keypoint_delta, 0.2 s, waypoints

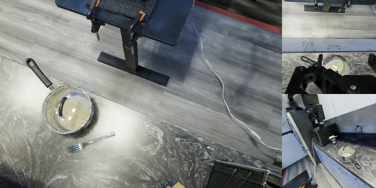R -236 401 360, 13 99 6, 93 -11 -35, 88. Camera 823, 0 97 24, 100 0 0

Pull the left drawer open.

R519546448447470527451522542
